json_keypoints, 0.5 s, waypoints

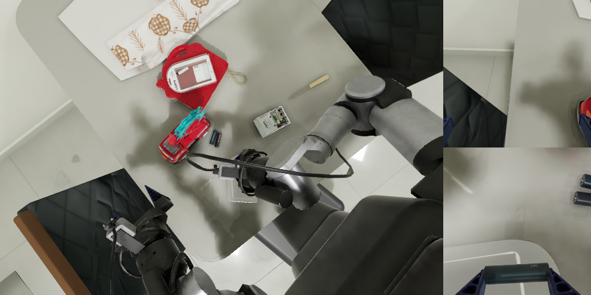R 282 -16 60, 35 24 -90, 58 -81 1, 50. L 446 225 206, 83 -10 -54, -14 -99 -2, 103. Camera 340 -9 842, 2 -4 -100, -77 -63 0
{"right": {"points": [240.2, -44.9, 168.9, 262.3, 12.4, 60.1, 302.6, -44.3, 60.7]}, "left": {"points": [346.2, 237.9, 271.4, 437.7, 164.3, 205.0, 454.4, 286.5, 207.2]}}

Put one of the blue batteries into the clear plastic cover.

{"right": {"points": [195.5, -24.7, 169.7, 209.6, 31.3, 60.0, 252.3, -14.1, 60.0]}}
